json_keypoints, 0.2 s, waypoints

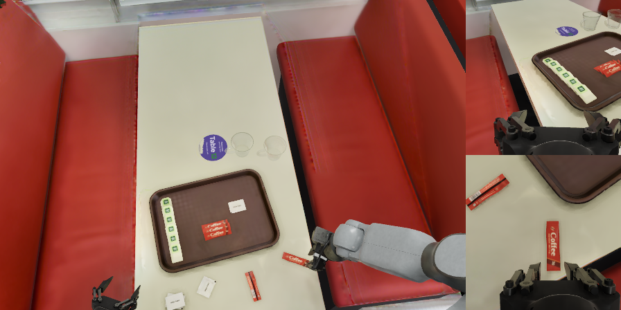R 395 -221 61, 7 22 -97, 95 -30 0, 38. L 293 337 125, 79 -20 -59, -25 -97 -1, 89. Camera 61 -6 1308, 50 3 -87, 4 -100 -1
{"right": {"points": [385.9, -246.9, 177.8, 367.0, -212.3, 60.8, 422.4, -229.9, 61.0]}, "left": {"points": [198.9, 361.5, 195.2, 279.4, 284.4, 124.7, 307.0, 390.3, 125.3]}}

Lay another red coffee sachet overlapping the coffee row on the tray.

{"right": {"points": [389.0, -247.7, 176.5, 369.5, -212.9, 59.5, 426.4, -230.8, 59.9]}}
